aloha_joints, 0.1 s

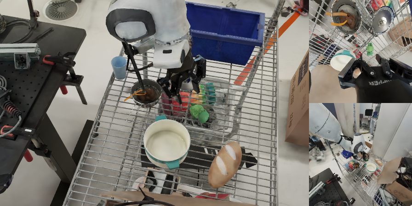R joints 21 47 -13 -96 0 157 55, 739 102 94, 28 -9 -95, 65 75 12, 53. Camera 796 -420 823, -16 53 -83, 96 28 0
[0.359, 0.827, -0.222, -1.670, -0.003, 2.738, 0.964, 0.62]

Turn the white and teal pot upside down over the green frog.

[0.438, 0.805, -0.274, -1.729, -0.174, 2.666, 1.212, 0.62]
